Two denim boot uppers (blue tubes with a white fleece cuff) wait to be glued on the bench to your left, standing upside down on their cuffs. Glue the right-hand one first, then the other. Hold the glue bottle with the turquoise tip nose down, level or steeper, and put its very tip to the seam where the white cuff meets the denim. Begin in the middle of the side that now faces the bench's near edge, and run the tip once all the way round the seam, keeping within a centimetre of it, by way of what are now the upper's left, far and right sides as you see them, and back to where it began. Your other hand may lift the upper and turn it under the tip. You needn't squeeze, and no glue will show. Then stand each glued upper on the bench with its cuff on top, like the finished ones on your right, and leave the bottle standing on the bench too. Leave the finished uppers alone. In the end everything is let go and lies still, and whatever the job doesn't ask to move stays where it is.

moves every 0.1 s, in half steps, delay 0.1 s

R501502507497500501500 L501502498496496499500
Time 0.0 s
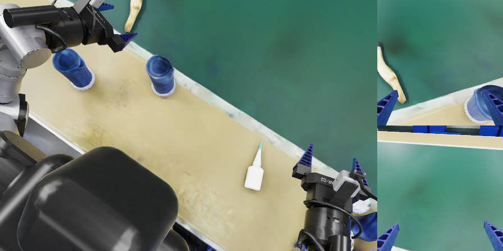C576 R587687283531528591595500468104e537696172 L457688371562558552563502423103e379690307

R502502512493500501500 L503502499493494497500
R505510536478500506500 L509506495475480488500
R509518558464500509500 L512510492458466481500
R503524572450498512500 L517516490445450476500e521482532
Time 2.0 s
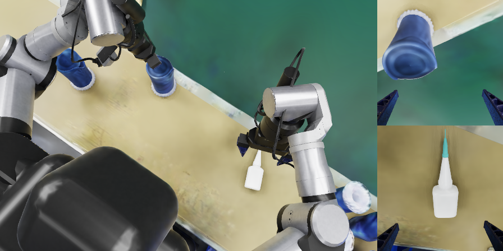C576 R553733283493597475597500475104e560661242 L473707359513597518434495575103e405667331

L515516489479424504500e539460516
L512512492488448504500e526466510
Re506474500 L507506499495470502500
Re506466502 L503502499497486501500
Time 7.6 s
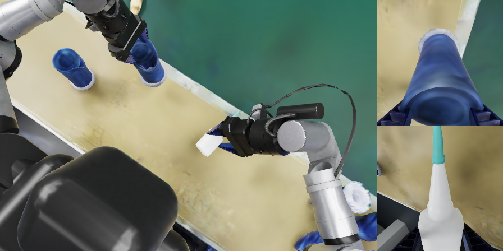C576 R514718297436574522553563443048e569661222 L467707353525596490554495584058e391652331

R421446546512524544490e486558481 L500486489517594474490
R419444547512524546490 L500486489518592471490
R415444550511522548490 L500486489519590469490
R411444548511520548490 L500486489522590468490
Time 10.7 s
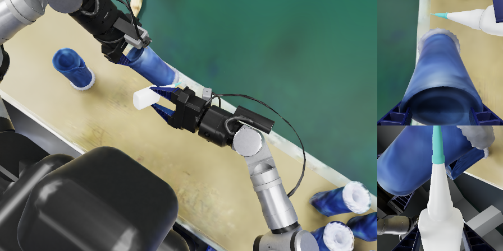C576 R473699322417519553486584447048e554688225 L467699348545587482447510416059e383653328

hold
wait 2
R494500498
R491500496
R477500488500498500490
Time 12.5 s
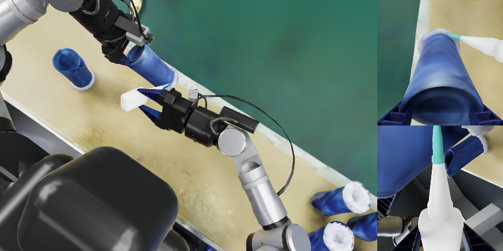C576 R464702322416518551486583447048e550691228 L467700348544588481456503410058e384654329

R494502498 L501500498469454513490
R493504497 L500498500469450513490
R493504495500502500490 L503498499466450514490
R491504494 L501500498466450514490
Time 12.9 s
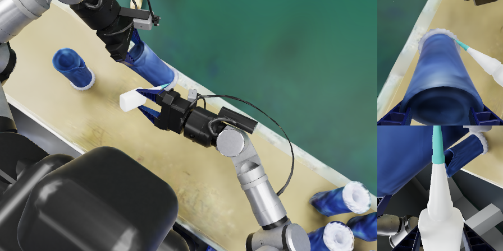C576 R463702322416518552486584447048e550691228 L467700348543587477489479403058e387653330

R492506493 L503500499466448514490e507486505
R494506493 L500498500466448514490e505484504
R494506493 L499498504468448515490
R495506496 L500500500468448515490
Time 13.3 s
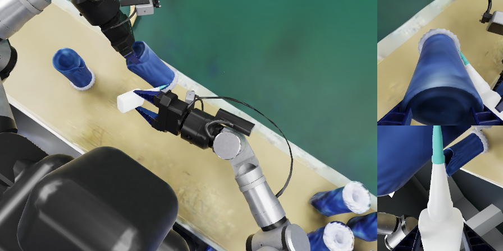C576 R461702321417518552485584447048e550691227 L467700347544585472533455417058e388652331

R494506493 L500500500466448514490
R494504493498502499490 L502498501466450514490
R494504493 L501498503466448514490
R496504494 L502498501466448514490
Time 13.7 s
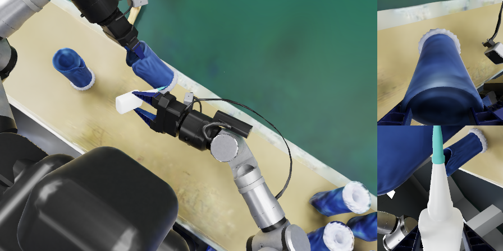C576 R460703320417519553485583447048e550691226 L467699347546583468565444449058e388651330

R496502494500502500490 L499500502466448514490
R496502494 L500502500466448514490
R496504494 L497502501466448514490
R497506497 L498502499466450514490
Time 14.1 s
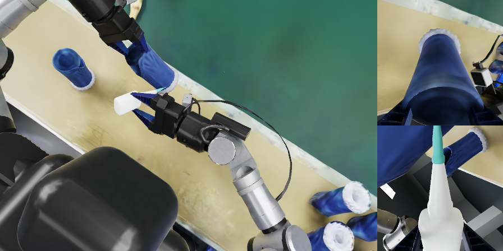C576 R459703319417519553485583447048e551691226 L468699347551580467583444492058e386651330

R497506497 L498502499465450516490
R497504497 L500502500465450516490
R495504496 L500502500468448515490
R494504498499502502490 L499502497468448515490
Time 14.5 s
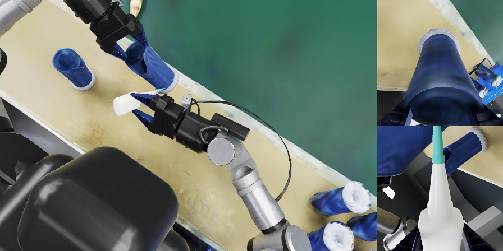C576 R459703319418519553485583447048e551691226 L468699348554578467584456532058e384650329

R494504498 L497502497466450514490
R494506498 L499502497466450514490
R494506500 L499502497466448514490
R496506500 L500502496466450514490
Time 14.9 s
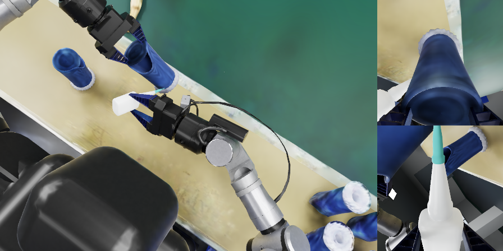C576 R458704319418518554484583447048e550691226 L468699348558576470567476570058e379647326

R496506500500502500490 L499502497465450516490
R494506500 L499502497466450514490
R493506497 L499502497468450515490
R492506499 L497504497465450516490
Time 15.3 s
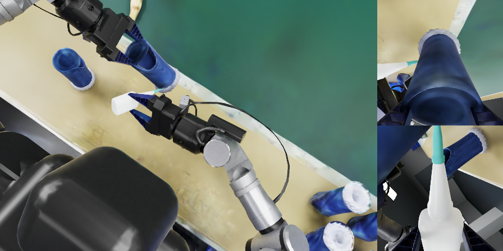C576 R457704320418518555483583447048e550692226 L468699348560576475532506595058e374643323

R494508500 L500500496466450514490
R494508500500502500490 L499502497468448515490
R494508498 L500502496468450515490
R493506495 L500502496466450514490
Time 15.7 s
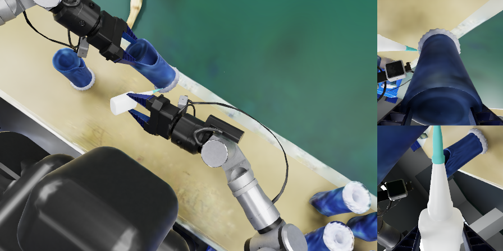C576 R456705320419518555483584448048e549692226 L467699348561577480492531595058e372638321

R493506497 L501498498466450514490
R494504500 L501498498468450515490
R494506498498502499490 L503498499468450515490
R496506500 L501500496469450513490
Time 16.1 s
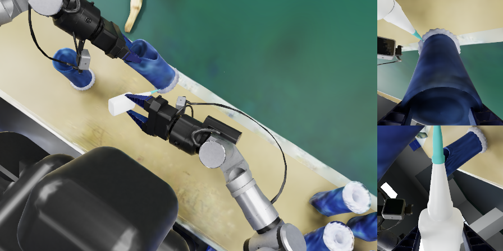C576 R455706320419518556482583447048e549693226 L467699348559579483454550573058e371634320

R494504498 L501500498469450513490
R496502500e493508497 L501500498468450515490
R496504500 L503498499468450515490
R497504501499502502490 L501498496471456512490
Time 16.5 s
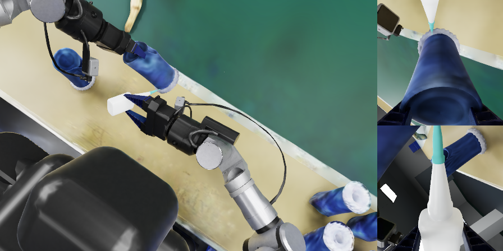C576 R454706320419519556483583447048e548693226 L467699348556582487426557537058e371632320

R499506502 L501498496474460511490
R497504501 L501500498479470509490
R498504499 L503498499484478507490e506510507
L502500501491488505490
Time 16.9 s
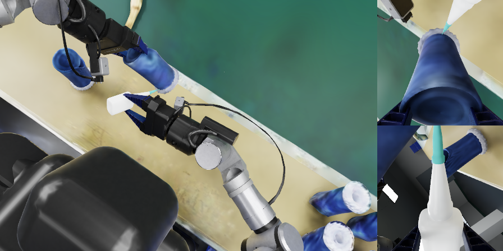C576 R454706320419518556482583447048e548694226 L467699348554583487417555509058e372632320

L502500501496494500490
hold
hold
hold
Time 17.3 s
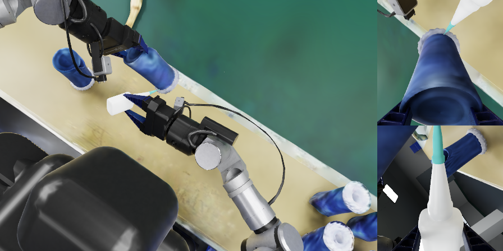C576 R454707320419518556482583447048e547694226 L467699348554583487417555506058e372633321

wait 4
R497500497
R495498491
R492496477
R491494468
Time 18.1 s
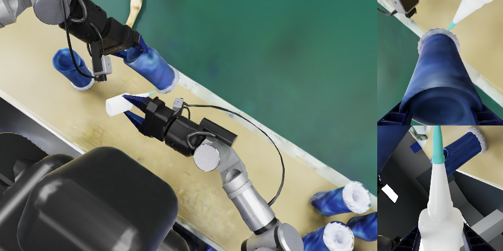C576 R453707319420518557482583448048e548694225 L467699348554583487417555506058e372633321

R517490464 L500500500503506499490
R545484464 L500500500507510499490
R588478464 L503502497520530493490
R613470460 L507506494530550489490
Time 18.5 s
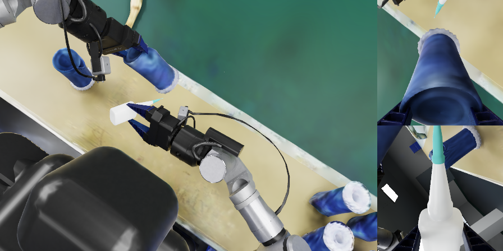C576 R459704312419518556482583447048e553691218 L468699348554583487418556514058e373634321

R630470460 L523524486541566484490
R631468458 L539538479549580479490
R633468459 L553554465554584479490
R635470460e515474437 L563562461556582479490
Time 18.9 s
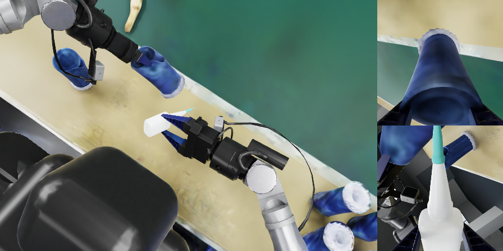C576 R487697301419518556482583447048e560685201 L475707345558580485454547575058e375641323

R633472459e511474446 L568566454555582477490
R633470459 L569568457555584477490
R613474466 L563566463549570481490
R595480474 L562562465542556482490
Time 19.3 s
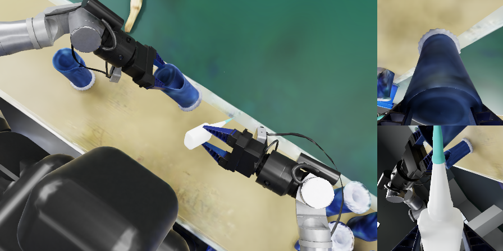C576 R513692293419518556482583447048e562680193 L488720336561578482512513598058e381655327

R556488484 L543548474524534488490
R529494492 L523538481510516496490
R509496495 L486534503506506500490
R505498498 L458538509503504503490
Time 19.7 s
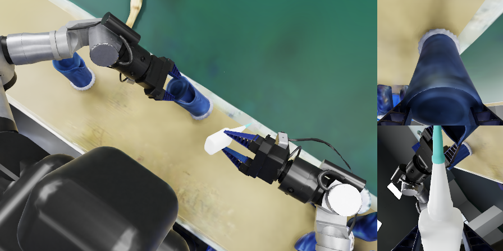C576 R520690291420518556482583447048e564677191 L494727333562576481529500596058e386662327

L432562520501500509490
L423580521502498512490
L427594516502498512490
L439598512500500511490e489542478
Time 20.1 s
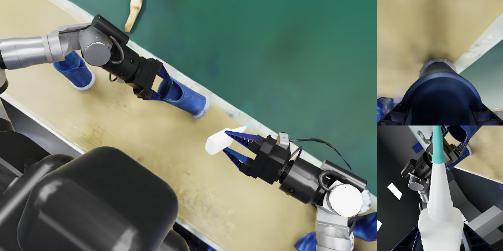C576 R520690291420518556482583447048e564677191 L483738337559579483529499596058e382664325

L458584507499500508490e499544482
L473564504
L487536501
L494520500501500503490
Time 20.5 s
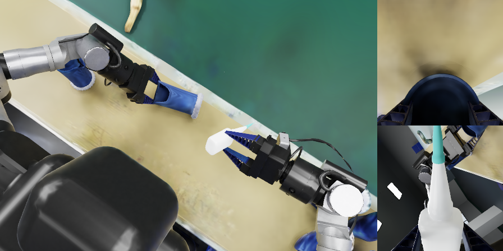C576 R520690291420518556482583447048e564677191 L475753338556581483529500596058e381671322

L498506499
hold
hold
hold
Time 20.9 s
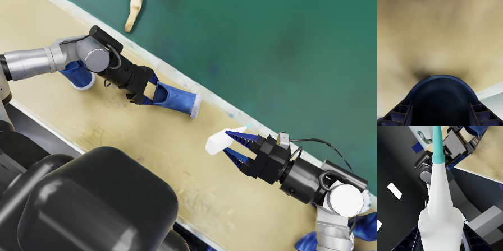C576 R520690291420518556482583447048e564677191 L475754338555582483529500596058e381672322

L501502498500500500540
L501500498500500500540
L501498498499500502540
L503498499501500503520
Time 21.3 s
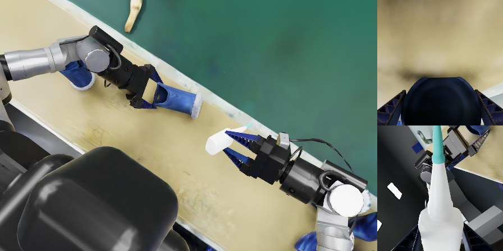C576 R520690291420518556482583447048e564677191 L475755338555582483529500596098e382671322

L507492499505502515505
L510488497508500529500
L533484492514502545500
L545488484519504555500
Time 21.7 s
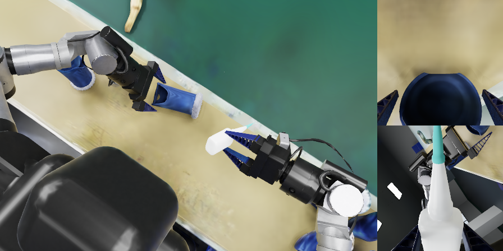C576 R520690291420518556482583447048e564677191 L475754338541590487528501596103e388669326

L567486479521506560500
L565492483522502563500
L567494488523502561500
L559496492522500563500
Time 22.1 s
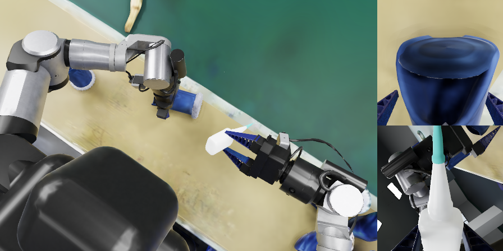C576 R520690291420518556482583447048e564677191 L489753332492600501531501595103e426668328

L546494497518498551500
L534494501515496536500
L514496508511494522500
L508496507507496509500
